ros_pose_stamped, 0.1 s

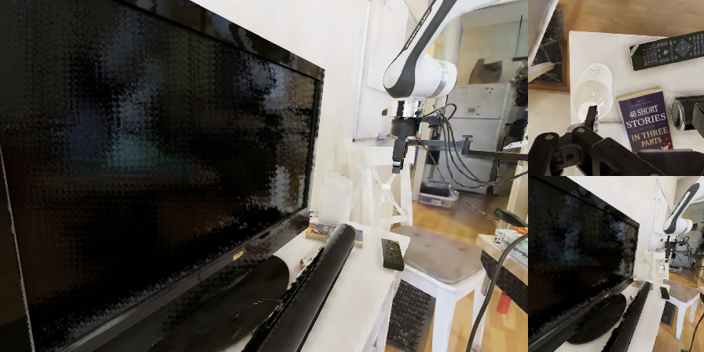R 442 268 256, -1 0 -100, -94 33 1, 88. Camera -453 505 410, 95 22 -22, 23 -97 4
pose: {position: {x: 0.4417, y: 0.2677, z: 0.2555}, orientation: {x: 0.579, y: -0.816, z: -0.002, w: 0.005}}
gripper: {position: 0.0880}

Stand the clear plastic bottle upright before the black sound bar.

pose: {position: {x: 0.4683, y: 0.2723, z: 0.2411}, orientation: {x: 0.577, y: -0.817, z: 0.000, w: 0.001}}
